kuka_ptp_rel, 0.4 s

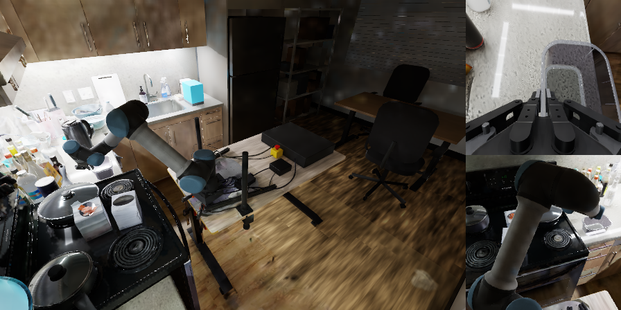R joints -238 -42 84 -151 -114 35, 440 -642 34, -18 -48 -86, -98 16 12, 7. Camera 568 789 885, -58 -58 -56, -71 71 0

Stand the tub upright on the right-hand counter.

PTP_REL {A1 0.00, A2 -0.06, A3 0.08, A4 -0.04, A5 0.02, A6 -0.02}
GRIP(36.3)
